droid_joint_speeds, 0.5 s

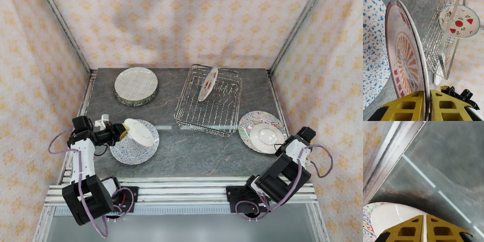R joints -47 73 39 -37 0 91, 180 -491 53, 23 -24 -94, -64 69 -33, 0. L joints 27 63 40 -44 63 -25, 249 251 168, 52 -73 -43, 26 -35 90, 4. Camera -153 21 971, 49 -2 -87, -1 -100 2

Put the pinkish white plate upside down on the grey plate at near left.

[0.05, 0.04, -0.05, 0.09, 0.02, 0.04, 1.00, 0.34, 0.28, -0.02, -0.39, -0.24, 0.82, 0.81]
